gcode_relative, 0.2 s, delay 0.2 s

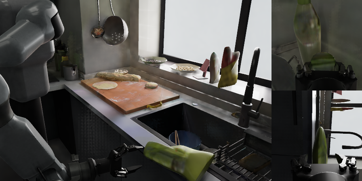R 82 -551 36, 86 -51 -6, 8 1 100, 77. L 730 668 175, 59 53 -61, 66 -75 -1, 65. Camera -490 -921 553, 77 53 -35, 56 -83 0

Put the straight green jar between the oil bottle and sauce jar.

T1 G91 G1 X-0.3 Y0.1 Z0.0 A0.0 B0.0 C0.0 S77.1
T2 G91 G1 X0.1 Y0.3 Z-0.5 A0.0 B0.0 C0.0 S23.4
